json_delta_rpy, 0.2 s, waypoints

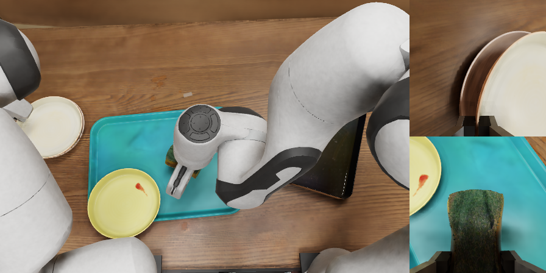R 273 92 92, 6 12 -99, 90 -44 0, 42. L 423 569 48, -15 -34 -93, -29 -88 37, 3. Camera 29 37 905, 36 2 -93, -1 -100 -3

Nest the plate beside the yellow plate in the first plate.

{"right": {"position": {"x": 0.0, "y": 0.2, "z": 0.1}, "rotation": {"roll": 0.1, "pitch": 0.0, "yaw": 0.0}, "grip": 0.00}, "left": {"position": {"x": 10.6, "y": 4.0, "z": -10.2}, "rotation": {"roll": -0.4, "pitch": -1.5, "yaw": -0.5}, "grip": 0.00}}
